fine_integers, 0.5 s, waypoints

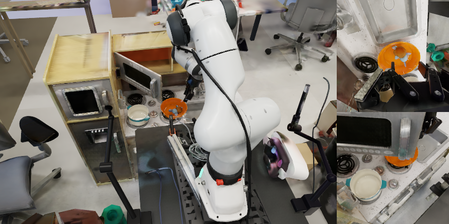R 564 36 215, 2 31 -95, -98 18 4, 58. Camera -404 236 1169, 67 -7 -74, -10 -99 0
56418,3647,21543,-18557,22350,3418,5826

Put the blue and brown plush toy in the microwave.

57077,3995,19099,-19331,21465,3924,5846
